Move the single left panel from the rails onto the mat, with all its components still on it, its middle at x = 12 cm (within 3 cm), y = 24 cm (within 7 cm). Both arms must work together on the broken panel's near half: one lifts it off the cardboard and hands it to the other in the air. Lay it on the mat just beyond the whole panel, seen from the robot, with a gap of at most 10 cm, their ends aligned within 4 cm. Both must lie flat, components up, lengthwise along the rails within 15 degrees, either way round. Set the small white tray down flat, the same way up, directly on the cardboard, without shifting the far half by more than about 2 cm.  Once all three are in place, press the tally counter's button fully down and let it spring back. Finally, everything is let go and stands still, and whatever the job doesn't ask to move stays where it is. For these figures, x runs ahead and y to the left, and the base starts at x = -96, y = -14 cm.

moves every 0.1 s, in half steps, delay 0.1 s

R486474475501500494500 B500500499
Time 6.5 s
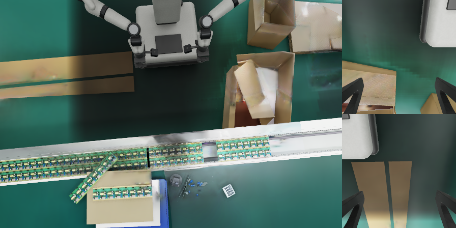C580 R454796386501600502509502400089e395706436 L545794394500600500490500600089e595708452

R472446451501500488500
R454422435499502486495
R449418443501502488495
R454416454503502486494
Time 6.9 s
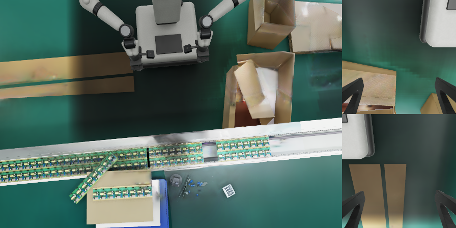C580 R449785376510599502509501400085e394701440 L545794394500600500490500600089e595708452

R454412454501502486500e503452530
R454408460501502486500e505456531
R456402460499500488500
R459400466499500486495
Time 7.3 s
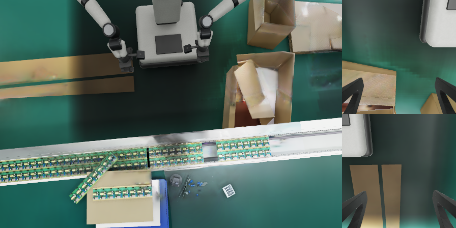C580 R441765367523597504509502400081e394693445 L545794394500600500490500600089e595708452

R457402470501500486495
R454398474501500486494
R456398476501500486500
R456398480501500486495
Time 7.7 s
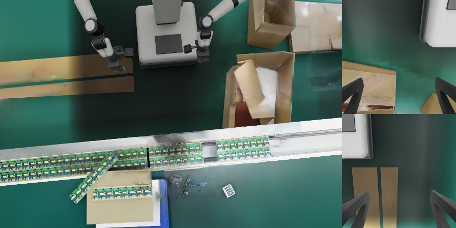C580 R434748361532595505509502400074e394690447 L545794394500600500490500600089e595708452

R455396482501500486500
R459396484501500486500
R463394487501500486500
R467394489501498486495
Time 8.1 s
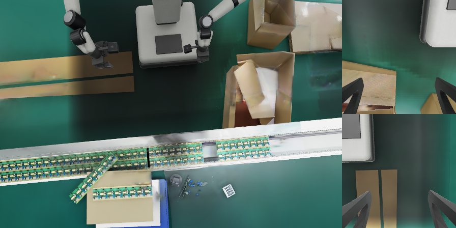C580 R424725357543590505507502400070e397685446 L545794394500600500490500600089e595708452

R475404492499496488495
R482426494
R493402491492494501500e581390489
R493400491494494503500
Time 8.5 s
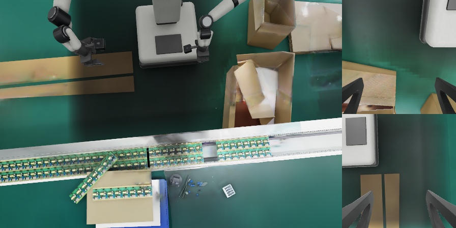C580 R419718357548587507507504400066e404676445 L545795394500600500490500599089e595706452

R485382491487498507500 L496492502
R490418495498496502500 L498494498
R478424500498502504494e543416488
R482446502502498502494e534426481 L500506504
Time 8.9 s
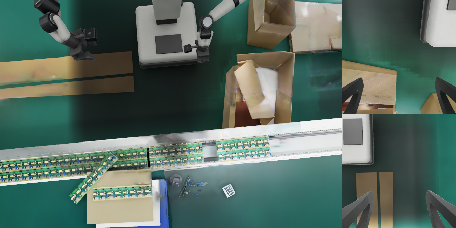C580 R415704355547588503505500400064e412661443 L545793394500600500490500599089e595702449

R498452498504492502500 L498506502
R498426496496496502500 L498506502
R488446501502498502500 L498506502
R484468505506496499500 L498508502
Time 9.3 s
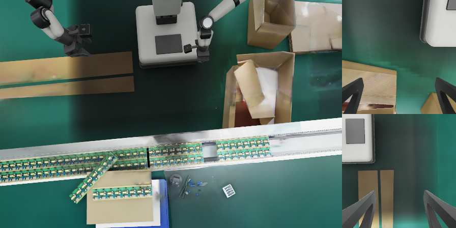C580 R414693354546589501507498400059e416651440 L545793394500600500490500600089e594699447

R477448506500500502500 L498508502
R478452504506498499500 L500508502
R468420503496504502500 L500508502
R476440504500500502500 L500508502
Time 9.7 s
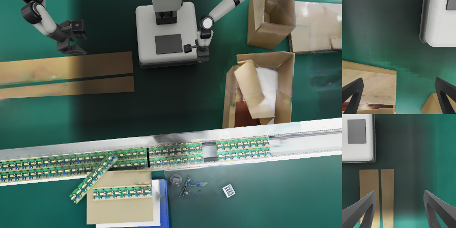C580 R412686354546589501507498400059e415643439 L545793394500600500490500600089e593696446

R482462504508494499500 L498504498
R477444506500500502495 L498506498
R475454506504500502495 L500506498
R477460506508496499500 L500506498
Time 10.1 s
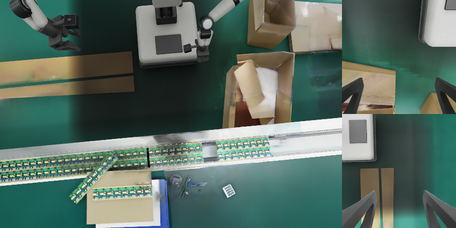C580 R408679353545589501506498400055e414634438 L545793394500600500490500600089e591692444

R475438506500500502500 L500506500
R477452506504500500500 L500506500
R482462504508496497500 L500508502
R489480505508494497500 L500508502
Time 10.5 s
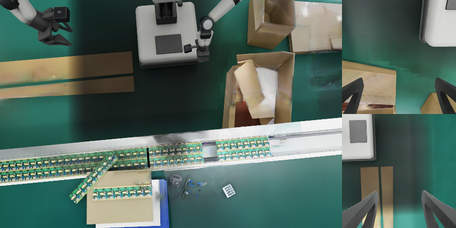C580 R406671353546589501507498400055e413625437 L545793394500600500490500600089e589689444

R489498507510494499500 L498508502
R489494507506496501500e496492504 L498506502
R491490507e497504512 L500508502e502508500
R493496509e501512516 L504514500e504516502
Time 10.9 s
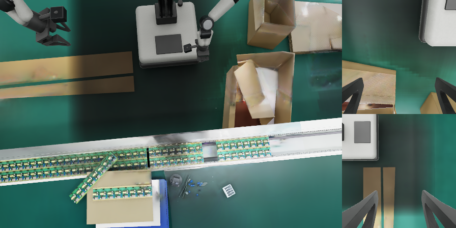C580 R406669352547588504510499400055e412621435 L545792394500600500490500600089e587687443

R493502509e505516512 L502516502e504518500
R495502508e507516511 L500512504e504516500
R495500506e507516511 L500506500e506512501
R496500504e507516511 Le508510501
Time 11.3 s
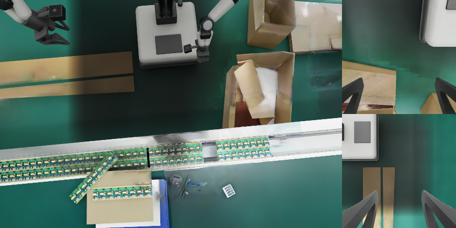C580 R405670353547588504510500400055e411621436 L545794394500600500491500600089e587687443

R498500504e507516511 Le508508499
Re507516509 Le508506499
Re507516509 Le508506501
Re507516509 Le508508501
Re507516509 Le508508501
Re507516509 Le508506501
Re507516509 Le508506501
L502494498e502494498
L507480493e504482496
L514460483500502498500e509464491
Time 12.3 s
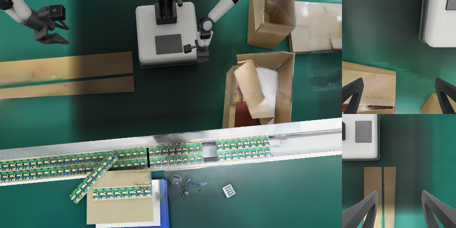C580 R405670354546589505509501400055e411621436 L545793393500600500490500600089e587685443

L522438476500504496500e513444487
L528420474502506496500e515424489
L535402473502504496500e517408493
L539386473501504494500e514396499
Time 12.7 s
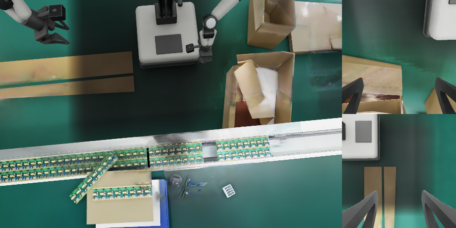C580 R405670354546589505509501400055e411621436 L549778387502600499494501600089e589673441

L538374479501504494500e511386509
L535366487503502494500e506382519
L534360497503500494500e503380532
L529358509e498382546
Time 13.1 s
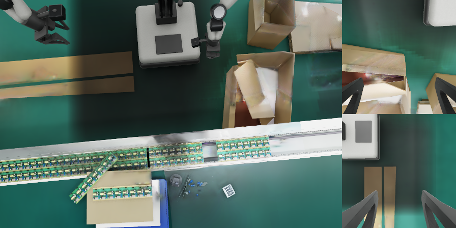C580 R405670354546589505509501400055e411621436 L556750384505600500496500600089e590649445

L522362522500496496500e493388560
L515368530500494496500e488398569
L505376537500494500500e483412575
L500386542e482424583
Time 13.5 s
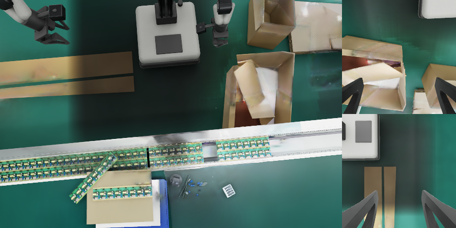C580 R405670354546589505509501400055e411621436 L557725390506600500494500600089e588631458

L494398548500494502500e482438585
L485412549500496504500e480454583
L482428547499496506500e483466577
L484444543499496506500e486478569
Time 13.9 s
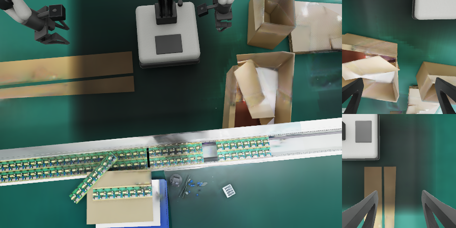C580 R405670354546589505509501400055e411621436 L555710398504600500492501600089e585622470

L485456537499498506500e487486557
L485470531e490492543
L490482521e496496526
L495496514e499500512
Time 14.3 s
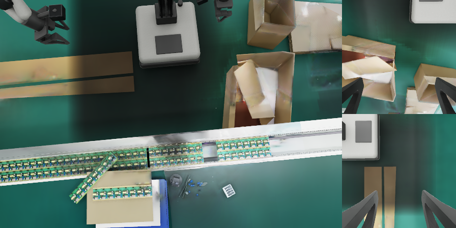C580 R405670354546589505509501400055e411621436 L552703402502600498492502600089e584620478

L499504512
L501504510
L501504510
L499504510
L499504510
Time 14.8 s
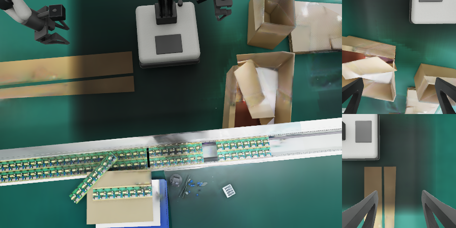C580 R405670354546589505509501400055e411621436 L552703403502600499492502600089e583620479

L499504506
L502502504
hold
B505499500
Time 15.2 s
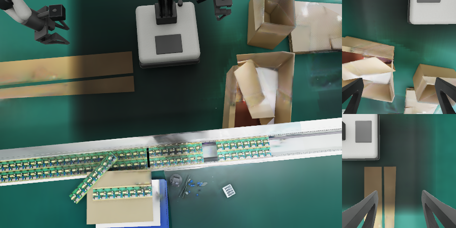C580 R405670354546589505509501400055e411621435 L552703404501600499491501600089e583620479

B510498500
B514497500
B518496500
B519496500
B519496500
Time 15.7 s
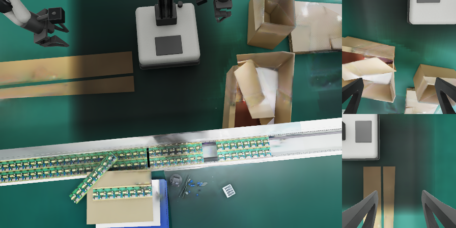C580 R404670349546589505509501400055e411621432 L551703399501600499491501600089e583620475

B519496500
B519496500
B519496500
B519496500
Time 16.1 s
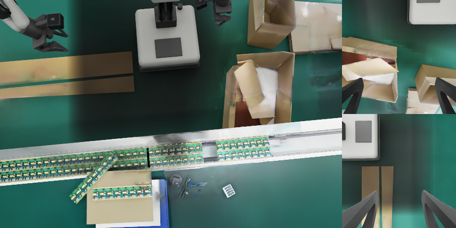C580 R404670345546589505509501400055e410621427 L551703395501600500491501600089e583620471

B519496500
B519496500
B519496500
B519496500
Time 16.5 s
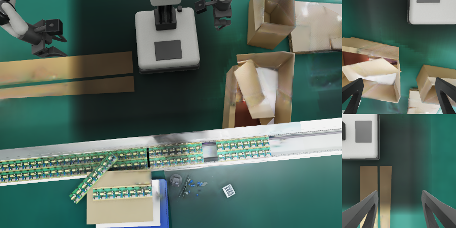C580 R404670340546589505509501400055e410621423 L551703390501600500491501600089e582620466

B519496500
B519495500
B519495500
B519495500
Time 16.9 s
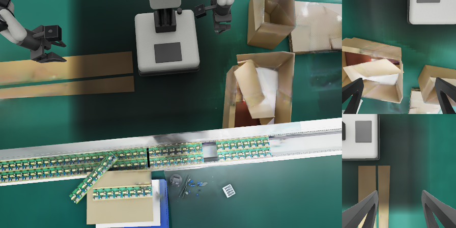C580 R403670336546589505509501400055e409621418 L550703386501600500491501600089e582620461

B519496500
B519496500
B519496500
B519496500
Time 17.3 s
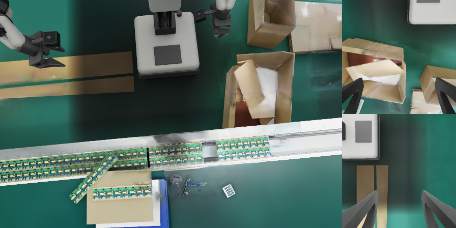C580 R403670331546589505509501400055e409621413 L550703381501600500491501600089e581620456

B519496500
B519496500
B519496500
B519496500
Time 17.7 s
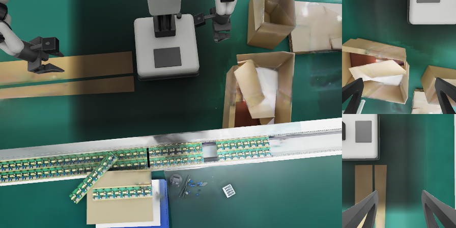C580 R402670326546589505509501400055e408621408 L549703376501600500491501600089e581620452

B519496500
B519496500
B518496500
B518496500
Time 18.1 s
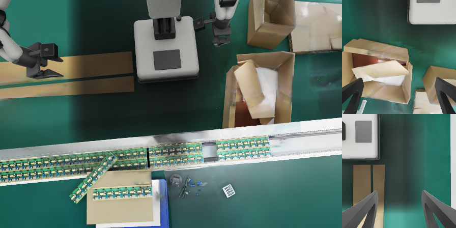C580 R402670320546589505509501400055e408621403 L549703370501600500491501600089e580620446

B518496500
B519496500
B519496500
B519495500
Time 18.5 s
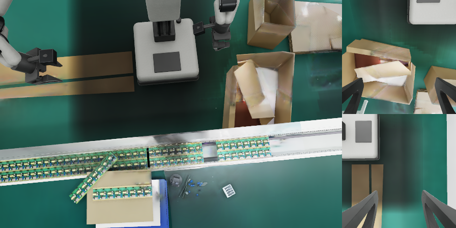C580 R401670316546589505509501400055e407621398 L548703366501600500491501600089e580620442

B519495500
B519495500
B519496500
B519496500
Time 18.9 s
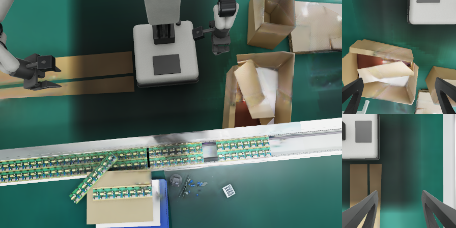C580 R401670311546589505509501400055e407621393 L548703361501600500491501600089e579620437

B519496500
B519496500
B519496500
B519496500
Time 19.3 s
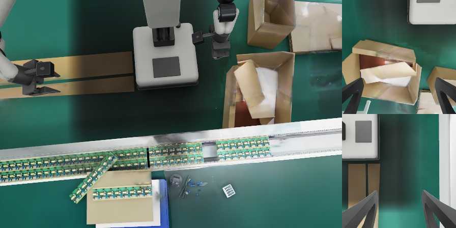C580 R400670306546589505509501400055e406621388 L547703356501600500491501600089e579620432

B519496500
B519496500
B519496500
B519496500
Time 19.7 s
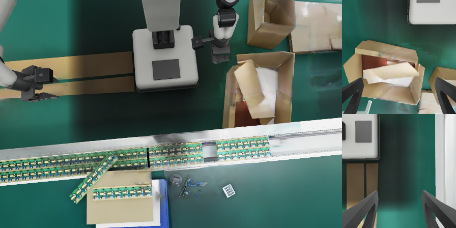C580 R400670302546589505509501400055e406621384 L547703352501600500491501600089e578620428

B519496500
B519496500
B519496500
B519496500
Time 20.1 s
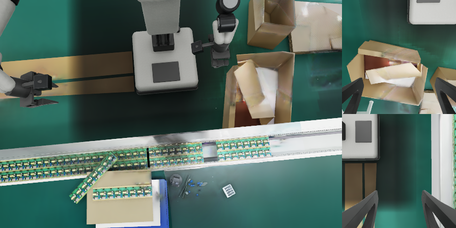C580 R399670296546589505509501400055e406621379 L546703346501600500491501600089e578620422

B519496500
B519495500
B519495500
B519495500
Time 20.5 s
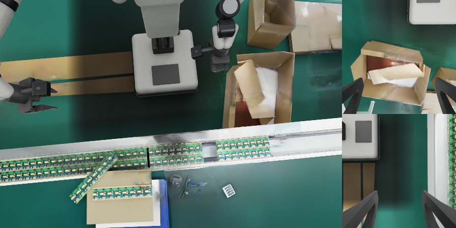C580 R399670292546589505509501400055e405621374 L546703342501600500491501600089e578620418

B519496500
B519496500
B519496500
B519496500
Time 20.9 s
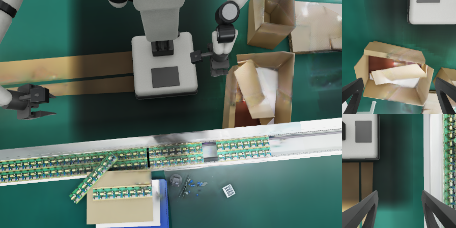C580 R398670287546589505509501400055e405621369 L545703337501600500491501600089e577620413

B519496500
B519496500
B519496500
B519496500
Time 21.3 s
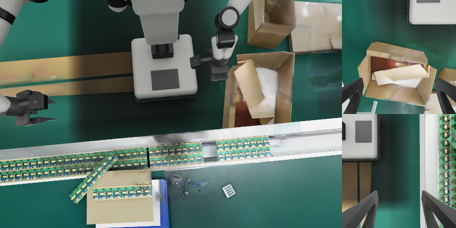C580 R398670282546589505509501400055e404621364 L545703332501600500491501600089e576620408

B519496500
B519496500
B519496500
B519496500
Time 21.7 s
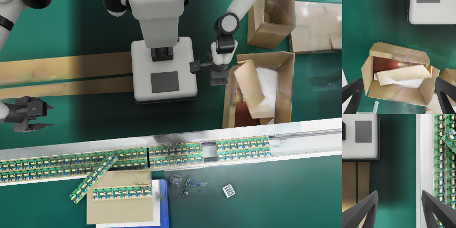C580 R397670277546589505509501400055e404621359 L544703327501600500491501600089e576620403

B519496500
B519496500
B518496500
B518496500
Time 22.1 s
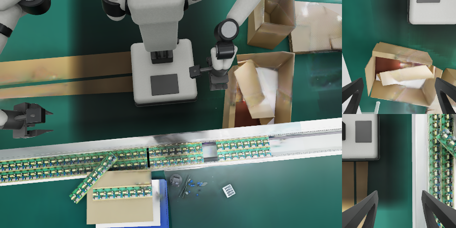C580 R397670273546589505509501400055e403621355 L544703323501600500491501600089e576620399

B518495500
B519495500
B519495500
B519496500
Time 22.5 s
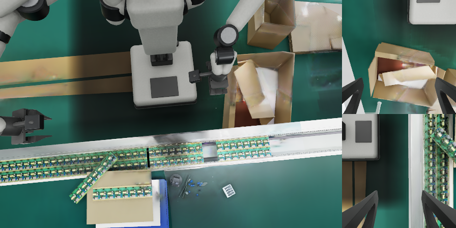C580 R396670268546589505509501400055e403621350 L543703318501600500491501600089e575620394

B519496500
B519496500
B519496500
B519496500
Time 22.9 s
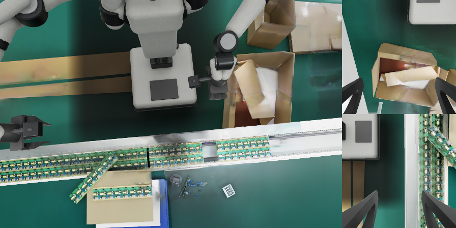C580 R396670263546589505509501400055e402621345 L543703313501600500491501600089e575620388

B519496500
B519496500
B519496500
B519496500
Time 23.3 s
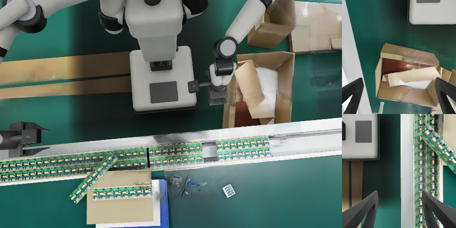C580 R395670258546589505509501400055e402621341 L543703308501600500491501600089e574620384

B519496500
B519496500
B519496500
B519496500
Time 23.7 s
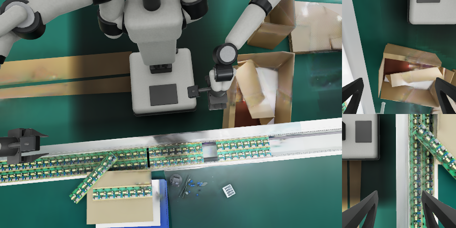C580 R395670254546589505509501400055e401621336 L542703304501600500491501600089e574620379

B519496500
B519496500
B519496500
B519495500
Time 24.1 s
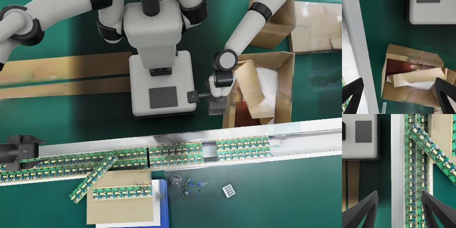C580 R395670249546589505509501400055e401621331 L542703299501600500491501600089e573620374

B519495500
B519495500
B519496500
B519496500
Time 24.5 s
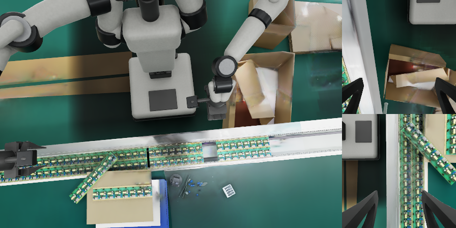C580 R394670244546589505509501400055e400621326 L541703294501600500491501600089e573620370

B519496500
B519496500
B519496500
B519496500
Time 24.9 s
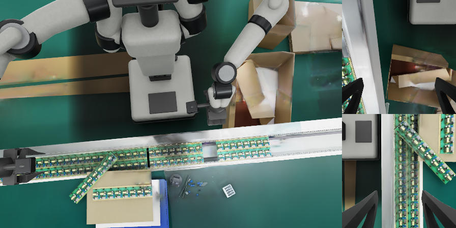C580 R393670238546589505509501400055e400621321 L541703288501600500491501600089e572620364

B518496500
B518496500
B519496500
B519496500
